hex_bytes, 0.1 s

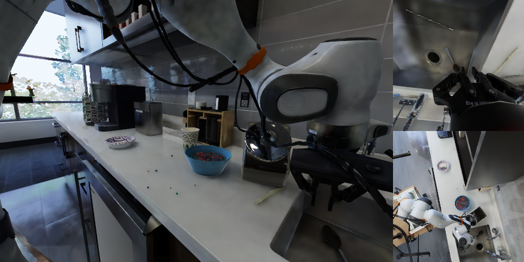R 306 241 332, 21 96 17, -78 6 62, 28. Camera 433, 1 23 97, 100 -3 0

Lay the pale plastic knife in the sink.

83B8AC7DA7FB83A872AD1
